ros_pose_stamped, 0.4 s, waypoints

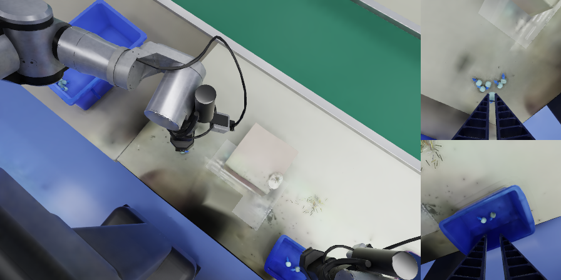R 236 -417 83, 0 0 -100, -37 -93 0, 22. L 327 23 71, 1 0 -100, -82 -57 -1, 11. Camera 196 -163 772, 23 17 -96, 61 -79 0
right_pose: {position: {x: 0.2356, y: -0.4166, z: 0.0827}, orientation: {x: 0.982, y: -0.188, z: -0.001, w: 0.001}}
right_gripper: {position: 0.0224}
left_pose: {position: {x: 0.3271, y: 0.0230, z: 0.0710}, orientation: {x: -0.885, y: 0.465, z: -0.003, w: 0.002}}
left_gripper: {position: 0.0106}

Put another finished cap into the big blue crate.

right_pose: {position: {x: 0.2615, y: -0.2799, z: 0.0946}, orientation: {x: 0.999, y: 0.041, z: 0.007, w: -0.013}}
right_gripper: {position: 0.0225}
left_pose: {position: {x: 0.3453, y: 0.1148, z: 0.1033}, orientation: {x: -0.885, y: 0.465, z: -0.003, w: 0.001}}
left_gripper: {position: 0.0033}
